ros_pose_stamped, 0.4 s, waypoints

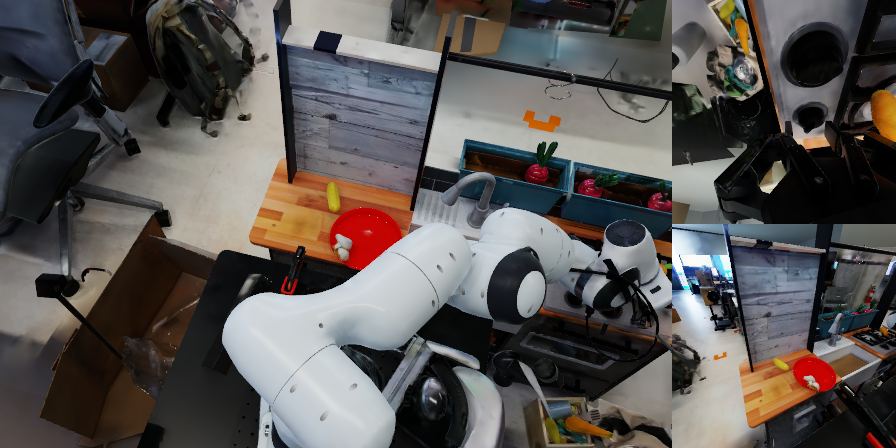R 506 -634 41, 2 -52 -86, 99 -8 8, 46. Camera -185 -96 1265, 50 15 -85, 29 -96 0
pose: {position: {x: 0.5063, y: -0.6343, z: 0.0405}, orientation: {x: 0.716, y: 0.644, z: -0.170, w: 0.208}}
gripper: {position: 0.0458}

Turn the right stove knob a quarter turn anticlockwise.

pose: {position: {x: 0.5115, y: -0.6358, z: 0.0329}, orientation: {x: 0.711, y: 0.648, z: -0.168, w: 0.216}}
gripper: {position: 0.0455}
